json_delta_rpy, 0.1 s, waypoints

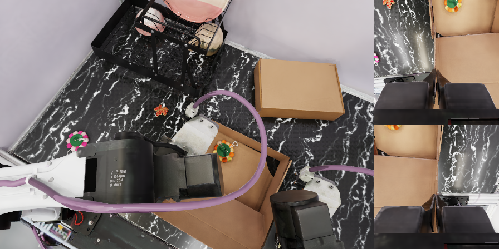R 186 -188 236, 38 -3 -93, 6 -100 5, 1. L 200 44 239, 41 -2 -91, -11 -99 -3, 1. Camera 146 -20 750, 31 17 -94, 45 -89 -1

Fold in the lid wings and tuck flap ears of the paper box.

{"right": {"position": {"x": -0.8, "y": -0.6, "z": 0.8}, "rotation": {"roll": 0.0, "pitch": -0.8, "yaw": 0.6}, "grip": 0.32}, "left": {"position": {"x": -4.6, "y": 0.3, "z": -3.6}, "rotation": {"roll": 0.3, "pitch": 1.1, "yaw": -0.3}, "grip": 0.33}}
